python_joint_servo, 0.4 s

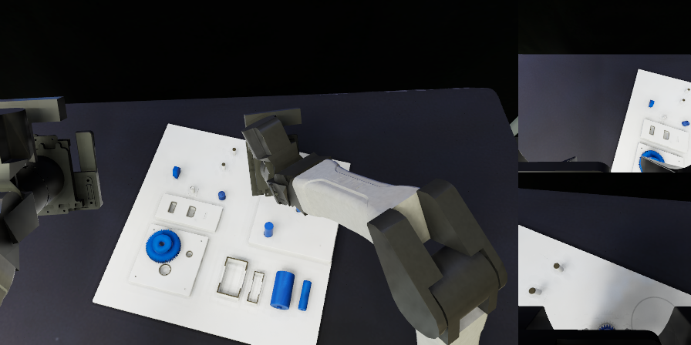R joints 28 115 72 -8 16 19, 430 -57 22, 65 4 -76, 7 -100 0, 41. L joints 0 74 70 -41 -1 1, 337 251 219, 71 1 -70, -1 -100 -2, 73. Camera 2 10 820, 49 -5 -87, -9 -100 0
right.servo_j([0.486, 2.012, 1.261, -0.148, 0.271, 0.326])
right.gripper.move(0.041)
left.servo_j([-0.005, 1.290, 1.226, -0.717, -0.015, 0.014])
left.gripper.move(0.073)

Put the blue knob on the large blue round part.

right.servo_j([0.486, 2.005, 1.268, -0.152, 0.270, 0.326])
right.gripper.move(0.000)
